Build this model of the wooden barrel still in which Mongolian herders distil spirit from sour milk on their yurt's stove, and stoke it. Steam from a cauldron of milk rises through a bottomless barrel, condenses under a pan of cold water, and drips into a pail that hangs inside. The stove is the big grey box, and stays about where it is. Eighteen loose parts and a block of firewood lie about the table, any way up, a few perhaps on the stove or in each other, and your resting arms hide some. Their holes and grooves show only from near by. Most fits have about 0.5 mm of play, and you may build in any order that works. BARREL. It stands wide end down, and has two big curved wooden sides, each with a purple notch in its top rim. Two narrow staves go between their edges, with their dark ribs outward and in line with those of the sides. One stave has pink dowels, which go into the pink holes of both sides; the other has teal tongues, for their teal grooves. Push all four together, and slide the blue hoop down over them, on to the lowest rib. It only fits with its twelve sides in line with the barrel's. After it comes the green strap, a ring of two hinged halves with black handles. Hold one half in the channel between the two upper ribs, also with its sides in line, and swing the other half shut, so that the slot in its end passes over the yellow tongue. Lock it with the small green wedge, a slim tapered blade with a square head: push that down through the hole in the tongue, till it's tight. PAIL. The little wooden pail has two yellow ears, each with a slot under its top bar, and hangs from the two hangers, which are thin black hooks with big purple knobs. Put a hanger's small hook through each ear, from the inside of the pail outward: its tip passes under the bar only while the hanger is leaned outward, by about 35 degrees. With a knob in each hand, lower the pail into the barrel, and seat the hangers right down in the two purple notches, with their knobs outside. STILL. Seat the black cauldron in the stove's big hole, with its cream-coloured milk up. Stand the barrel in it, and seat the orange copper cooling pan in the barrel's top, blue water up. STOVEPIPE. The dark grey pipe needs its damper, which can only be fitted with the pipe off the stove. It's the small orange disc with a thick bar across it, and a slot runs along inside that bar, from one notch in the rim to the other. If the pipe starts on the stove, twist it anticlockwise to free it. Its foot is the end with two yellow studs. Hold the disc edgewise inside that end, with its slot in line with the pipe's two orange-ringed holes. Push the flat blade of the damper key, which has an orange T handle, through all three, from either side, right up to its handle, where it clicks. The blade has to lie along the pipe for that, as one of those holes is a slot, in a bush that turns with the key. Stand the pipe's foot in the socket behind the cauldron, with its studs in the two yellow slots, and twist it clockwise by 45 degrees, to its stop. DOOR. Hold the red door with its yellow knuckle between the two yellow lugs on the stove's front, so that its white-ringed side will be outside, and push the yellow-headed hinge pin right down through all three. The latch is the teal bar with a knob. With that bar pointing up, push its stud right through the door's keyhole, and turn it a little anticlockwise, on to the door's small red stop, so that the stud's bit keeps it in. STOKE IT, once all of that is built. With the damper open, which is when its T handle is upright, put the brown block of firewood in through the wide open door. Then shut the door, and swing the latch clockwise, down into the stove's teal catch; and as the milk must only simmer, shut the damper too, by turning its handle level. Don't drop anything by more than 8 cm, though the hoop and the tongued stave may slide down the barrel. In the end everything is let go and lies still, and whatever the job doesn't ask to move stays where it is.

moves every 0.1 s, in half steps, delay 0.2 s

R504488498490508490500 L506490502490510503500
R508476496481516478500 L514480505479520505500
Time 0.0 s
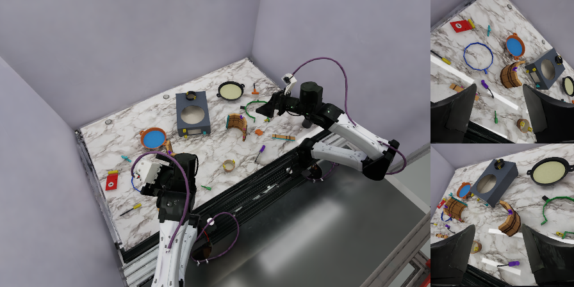C557 R548677409421525556562538569085 L449676332430542558540456580084

R515460496475522469500 L518470506472530507500
R524446498476530465500 L520458507468536509500
R541454498478536459500 L520458503467538511500
R554462495483538452500 L522460501464542511500
R564460495490538450500 L524462501463544513500
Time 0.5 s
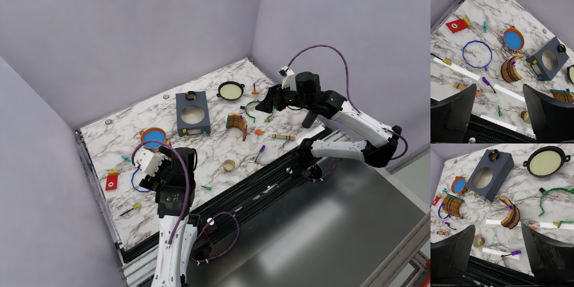C557 R547671408429542557570535562085 L452672334436547561550465579084

R573458499495540446500 L523464499465544514500
R578454503504538448500 L523466499468544513500
R576456504509534452500 L518470499473540513500
R574464505512530457500 L514474495477534511500
R565476506510524470500 L509480494484526508500
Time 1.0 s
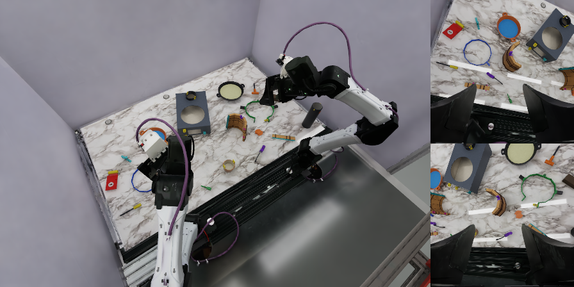C557 R552661406453562562586516549085 L456666336448556565569482570084

R553482509510520483500 L511476496485528506500
R540488510507516490500 L511472498487528508500
R527486507508510496500 L513466502487530508500
R518484506507508500500 L512472501490524507500
R515484506506508502500 L508476499491522506500
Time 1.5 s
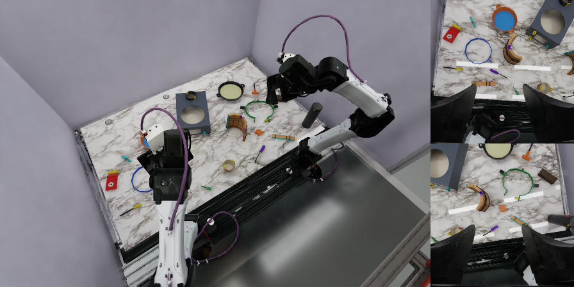C557 R559660406469567567591500542085 L458663336456561566579492560084

R511484506506506502500 L507478498492522507500
R508488503503504502500 L508472499492524507500
R503494502 L509470502494526508500
L507474500495520506500
L504480498496514505500
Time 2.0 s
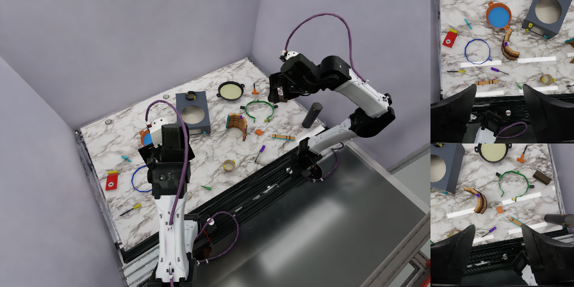C557 R561658407471565570592499539085 L459660337463564567586498550084

L504482495500510503500
L501482496502506501500
L501482496
L501482496
L500482497
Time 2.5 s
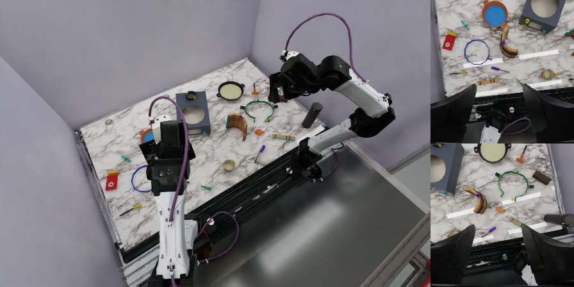C557 R561658407471565570592499539085 L460660338466566567589500545084

L500486497
L500492497
hold
hold
hold
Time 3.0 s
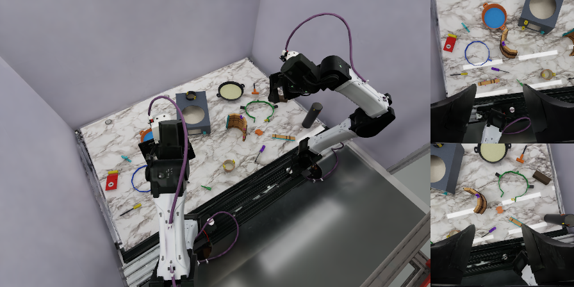C557 R561658407471565570592499539085 L460658337467565568590500544084

hold
R523518502497508498492
R547536507494516495492
R570554512490522493494
R558552508490518493500
R555556506489516494500
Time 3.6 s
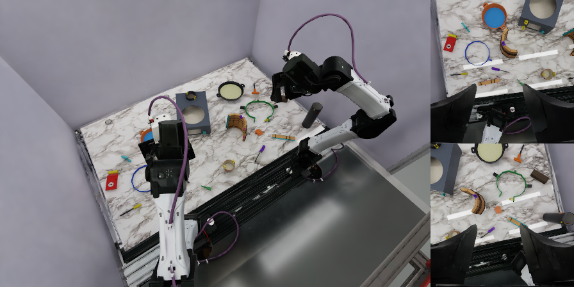C557 R564659408474565571594499535078 L460658337467565568590500543084

R551560505488514493500
R560570510486518492500
R544554508489514494500
R540552510491510498500
R542556511491508498500
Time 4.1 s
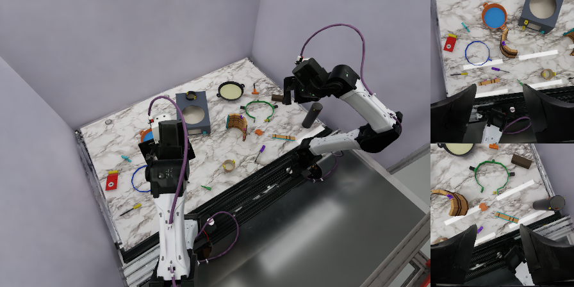C557 R579668410489570571598498517077 L460658337467565568590500543084

R555566516491514498500
R538552513493506500500
R529550514494502501500
R531552518497502500500
R546562522497506500500
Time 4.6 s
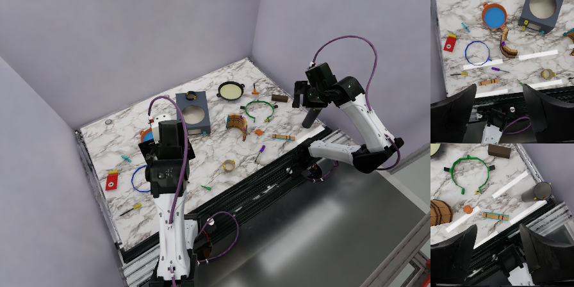C557 R592676411500572570600499502077 L460658337467565568590500543084

R536548519
R532546524500498503500
R533548527503496502500
R544556528503502502500
R535546526504500501500
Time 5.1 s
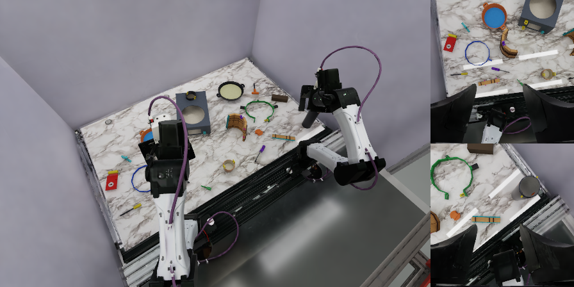C557 R603685412508573568599498490077 L460658337467565568590500543084

R524536528507494500500
R520530530509492502500
R523530527509494502500
R522528524507498500500
R513524522507494500500
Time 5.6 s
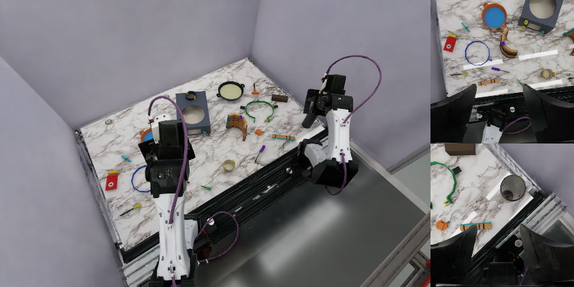C557 R612693414515572567598498480077 L460658337467565568590500543084

R509522522507494500500
R510520520506496502500
R511520518504496501500
R510518517
R510520517503496502500
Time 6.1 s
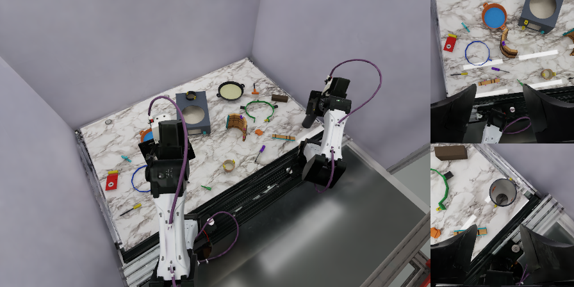C557 R616696416518571568597497477077 L460658337467565568590500543084

R505520516
R499518514
R498516513500494503500
R496516512500494503500
R496516512500494503500
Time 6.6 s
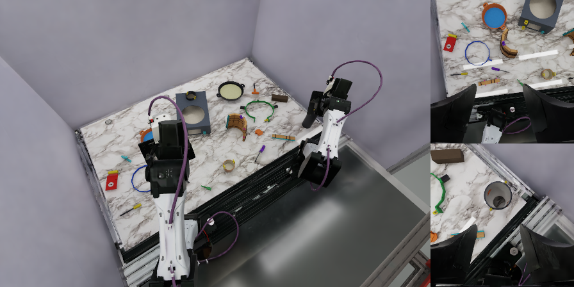C557 R619697416519570569597497476077 L460658337467565568590500543084

R494516511500496503500
R496514509
R497508508
R499502504
hold
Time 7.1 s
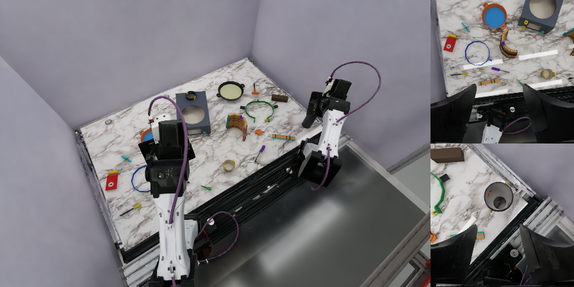C557 R619699417518570569597497477077 L460658337467565568590500543084

hold
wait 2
R502508504
R504514511
R505520516
R506520522499502502500
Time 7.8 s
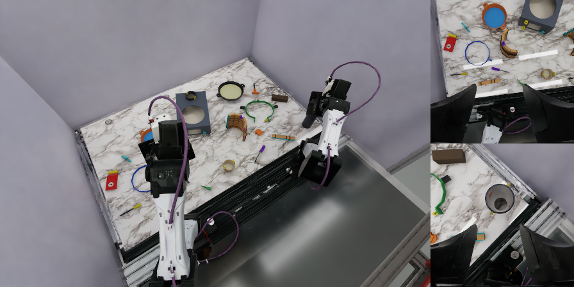C557 R618699418517569570597498478077 L460658337467565568590500543084

R507520525
R508516526
R509516524
R511516526503506500500
R510516527503506500500
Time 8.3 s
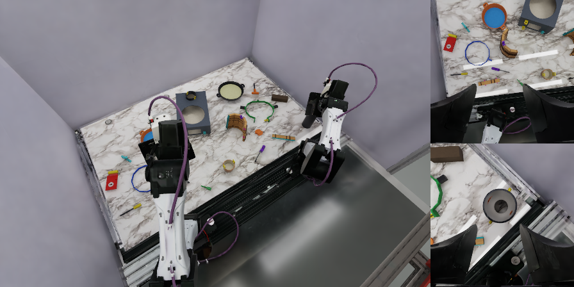C557 R619704421516571569598499479077 L460658337467565568590500543084

R508516526503506500500
R511516526503508500500
R512514524503508500500
R512510521503508500500
R511508518504506498500
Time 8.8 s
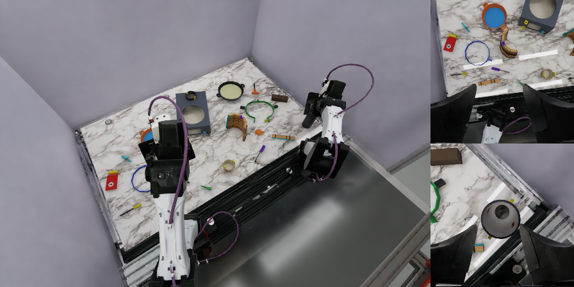C557 R620708426515571568598500479077 L460658337467565568590500543084

R508506516504506498500
R508506513502506497500
R508502513502506497500
R508504513501506498500
R509506512501506498500
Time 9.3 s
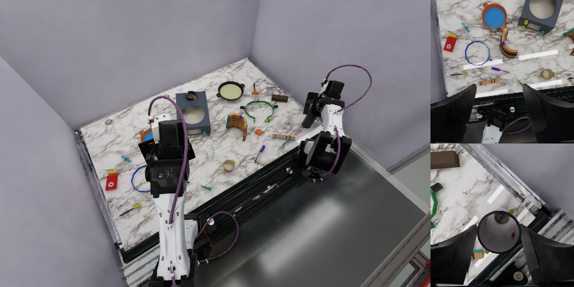C557 R621711429515572568598501478077 L460658337467565568590500543084

R507508510
R507508510
R507508510
R507504508
R505500506
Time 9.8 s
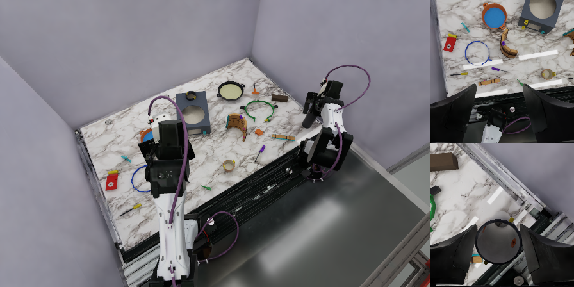C557 R621713431515571568598501478077 L460658337467565568590500543084

R503498502
R503498502
R503498500
R504498498
hold
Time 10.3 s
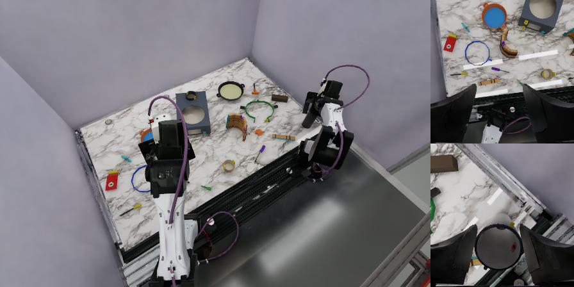C557 R622713432515571569597501478077 L460658337467565568590500543084

hold
hold
hold
R500498500500500500461
R500498500500500500461
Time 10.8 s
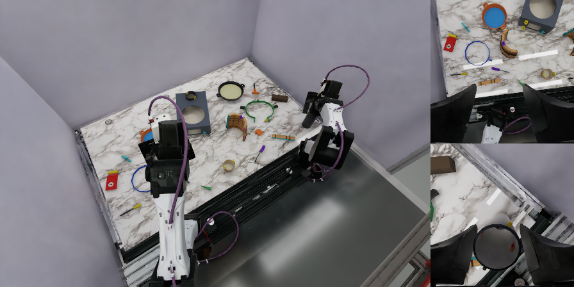C557 R622713431517571568597500476077 L460658337467565568590500543084

R500498500500498500472
R500498500500498500490
R499498502500498500490
R499500502500498500490
R499498502
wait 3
R492468497
R485436494499496502490
R446414482495490504490
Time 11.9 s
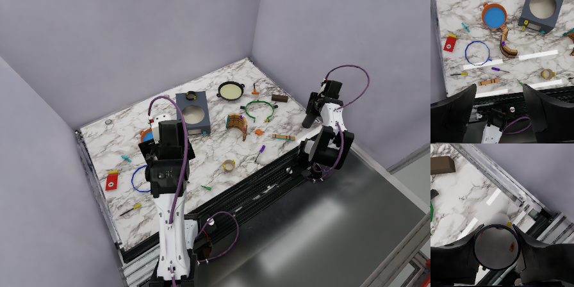C557 R622713431517571568597500475050 L460658337467565568590500543084

R415402474492484507490
R400424461488482509490
R411448449484490508490
R428464446481498506490
R457476458485504504490
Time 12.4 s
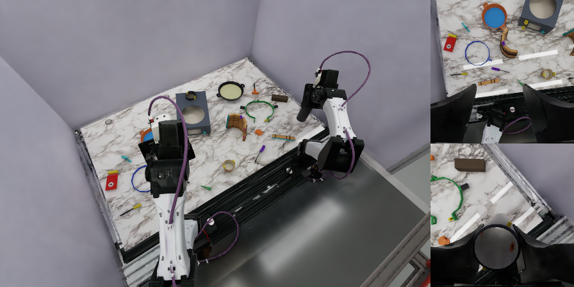C557 R608698430506572570599502490050 L460658337467565568590500543084

R459468465489504502490
R459466467490506500490
R442456467491500498490
R458464476
R465466477494506498490
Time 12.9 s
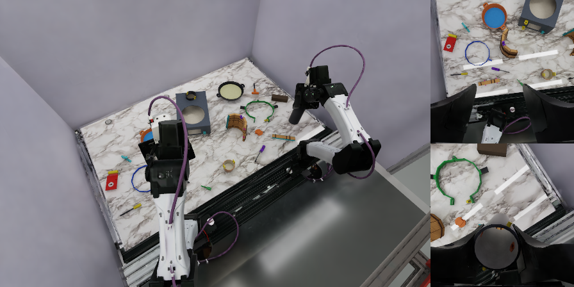C557 R595692423498577564600504499050 L460658337467565568590500543084

R465466474495508496490
R447454471496502495490
R461462479
R469464482501508496490
R470464480501508496490
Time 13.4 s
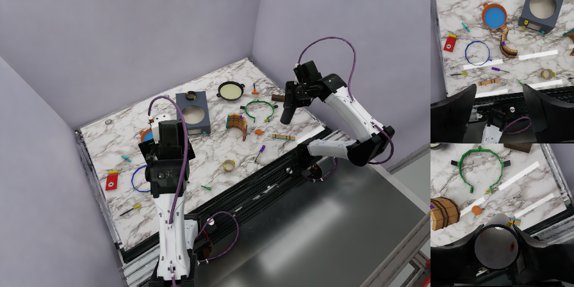C557 R581685418490579561599504510050 L460658337467565568590500543084

R453452475504500495490
R465460484505502496490
R468464486505504494490
R466464485505504494490
R450454480509498494490
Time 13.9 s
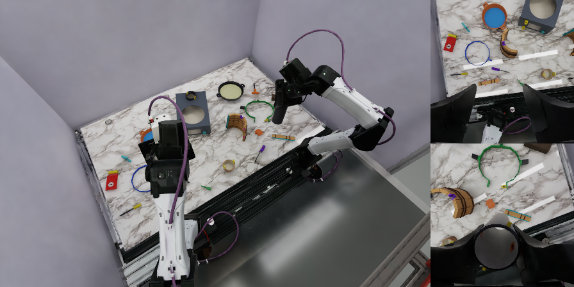C557 R569679414487579559598504517050 L460658337467565568590500543084

R464464488508502496490
R467470488510502497490
R463472490511502496490
R443468483512496497490
R457474491511498496490
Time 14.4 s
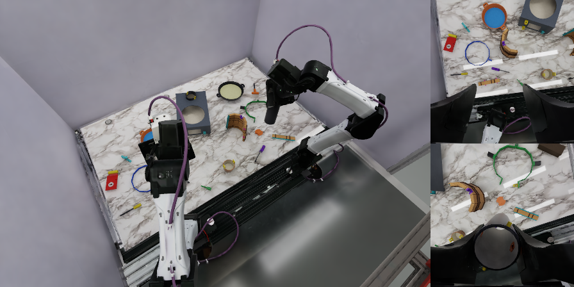C557 R558673409483579559597503524050 L460658337467565568590500543084

R458484493510500497490
R456490492511498498490
R438490484513492500490
R450492490513494500490
R444498495513496502490
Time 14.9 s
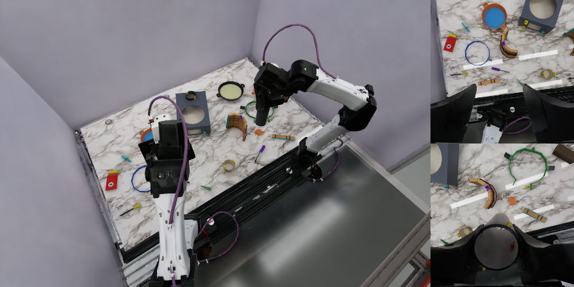C557 R546672404478578559594502533050 L460658337467565568590500543084

R440502498514496505490
R423508493512492507490
R437504498511496508490
R435508497511496508490
R434512496511494508490
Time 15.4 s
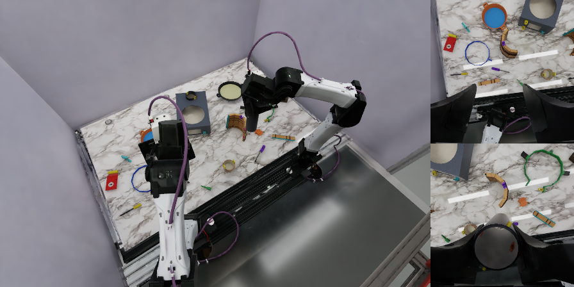C557 R535675400474578558591499542050 L460658337467565568590500543084

R423524490511490506490
R439522495510492503490
R439526495510492503490
R438528494510490503490
R427538488509486502490
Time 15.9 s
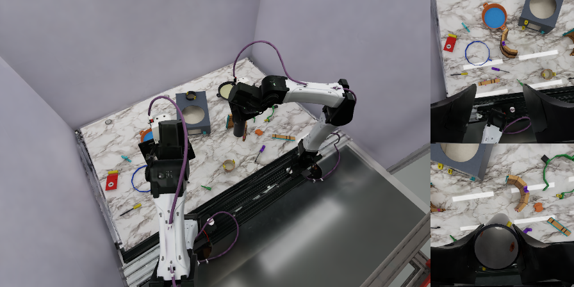C557 R521680396467576556588502548050 L460658337467565568590500543084

R443536493508490499490
R440538490508488499490
R438538486507486500490
R425542480509484502490
R441536486507488500490
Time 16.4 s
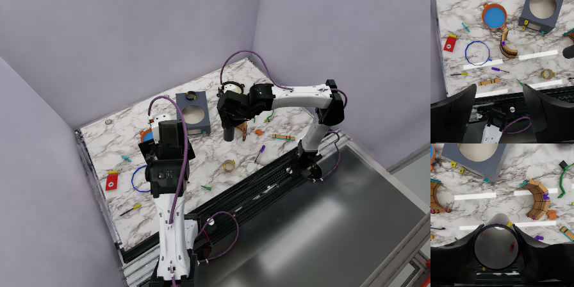C557 R510686393462575555584502554050 L460658337467565568590500544084

R438536484507486500490
R433530483505486504490
R419534478505482504490
R433524480504486505490
R428518479504486508490
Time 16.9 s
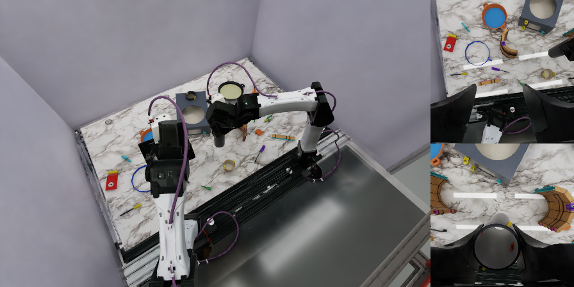C557 R499695389459574553579500561050 L460658337467565568590500544084

R424512478503484510490
R414514478504484511490
R425514480504486508490
R437514481504486505490
R445504484502488507490
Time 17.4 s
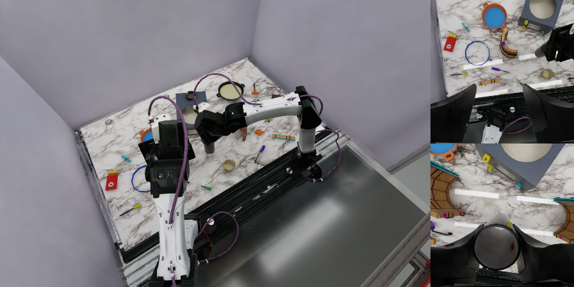C557 R487702385454574550573500568050 L460658337467565568590500544084

R445498487503490510490
R450498487503490510490
R458500489502492507490
R463498490502492507490
R466494489502494507490
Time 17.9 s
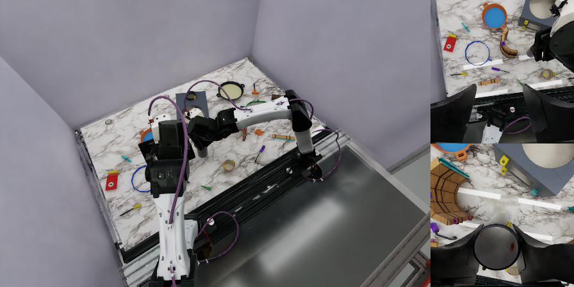C557 R479707383451573547569500573050 L460658337467565568590500544084

R467492491502494507490
R467492491502494507490
R469494492502494507490
R475492494504496505490
R479490495502496504490
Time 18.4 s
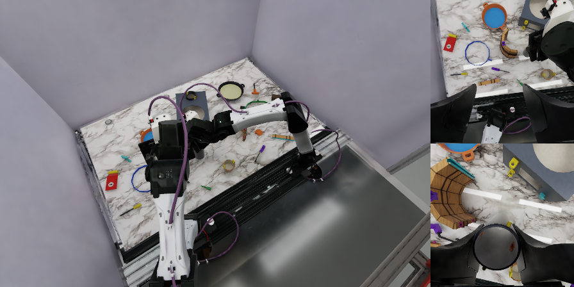C557 R476709381449573546567500575050 L460658337467565568590500544084

R482486494501498506490
R485486496
R487488498
R487488498
R488488499
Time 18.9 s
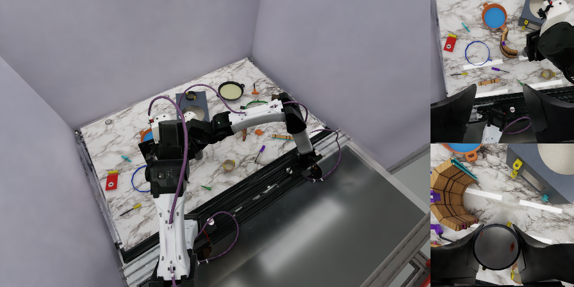C557 R474709381448573545566500575050 L460657337467565568590500544084

R491492498
R496498499
hold
hold
hold
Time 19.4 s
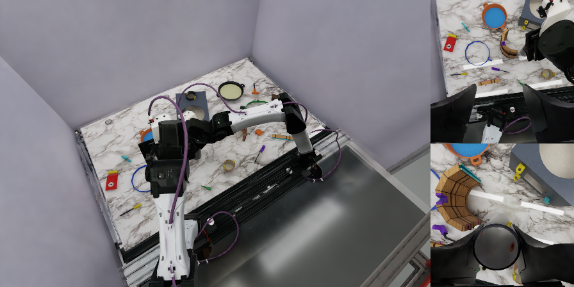C557 R473708380447572545565501576050 L460657337467565568590500544084

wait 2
R500508503
R500516503503498500490
R502522504
R504530505
R511538506502498494490
R514538505500500493490
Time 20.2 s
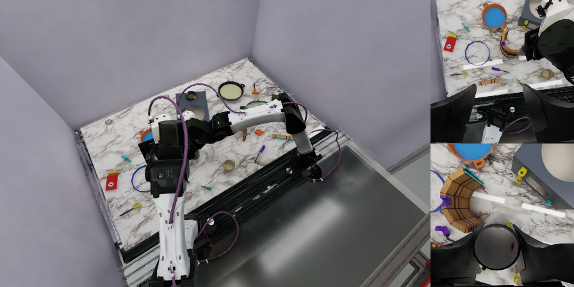C557 R471707380444570545565502576050 L460657337467565568590500544084

R514540505500500493490
R512540507500500493490
R514536508500500493490
R515532506500500493490
R515528506500502493490
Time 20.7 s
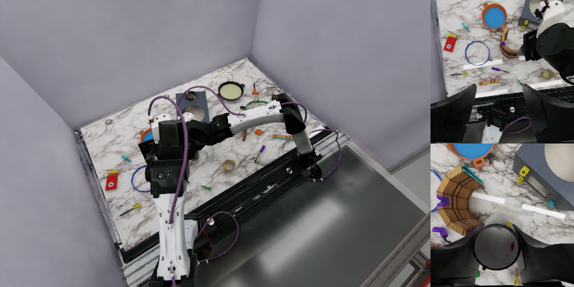C557 R471710380444570545564502577050 L460657337467565568590500544084

R515524506499502494490
R515524506499502494490
R515524506500502493490
R515520506499502494490
R508510506
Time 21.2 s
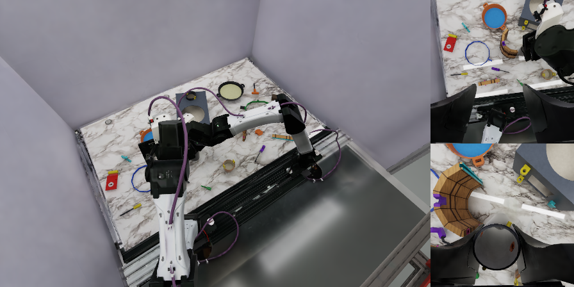C557 R471712380444570545564501577050 L460657337467565568590500544084

R506506505
R503502502
R504502501
R503502500
hold
hold
hold
R503502500
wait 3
R503502500498500499516
R503502500500500497516
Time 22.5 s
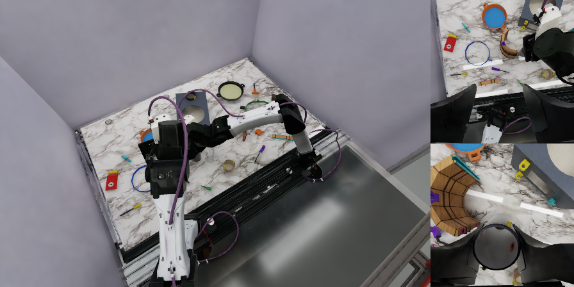C557 R472713380445571545564500577050 L460657337467565568590500544084

R503502500500500497514
R498494499
R497494500
R496494499
R494492501
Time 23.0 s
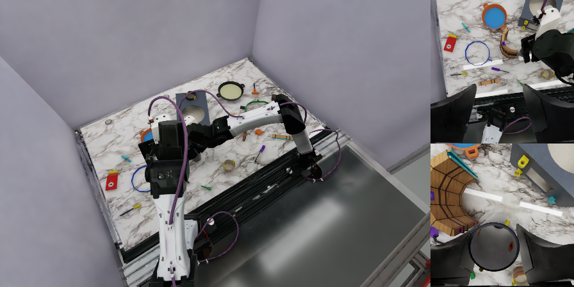C557 R473714380447572545564500577064 L460657337467565568590500544084

R499484494
R506474489
R514462481
R524448478
R534428468500500507500
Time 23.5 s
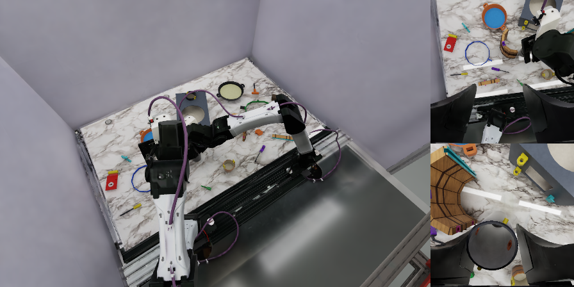C557 R474715380448573545564498577064 L460657337467565568590500544084

R541408458501500508500
R547402457503500510500
R553408459504502508500
R541436478505504504500
R529458491506504502500
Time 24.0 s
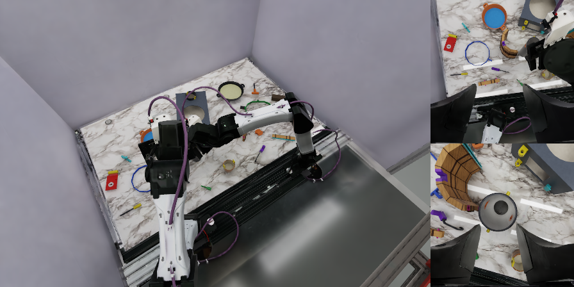C557 R479706374447573542563501578065 L460657337467565568590500544084

R516474505506506502500
R508476506506504505500
R504474505505504506500
R502474507505504506500
R502474504505502506500
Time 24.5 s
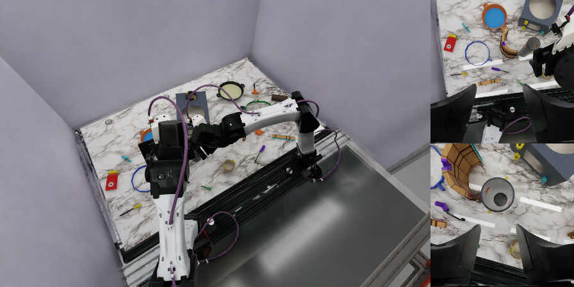C557 R483702371448574542563500578065 L460657337467565568590500544084

R502476501504502505500
R500482500
R498492499
hold
hold
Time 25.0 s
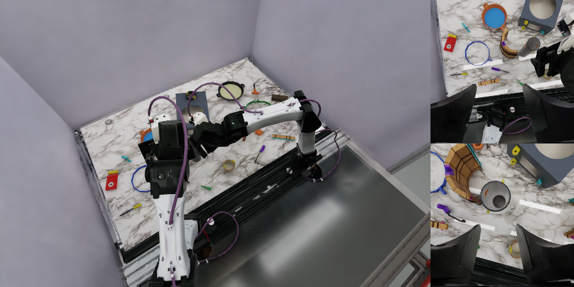C557 R484699372447571545564500576065 L460657337467565568590500544084

hold
R498504499
R498504499
R500506500
R500506500
R500506500
R500506500
R525486516492512497500
R553466532483526492500
R575458546476538492500
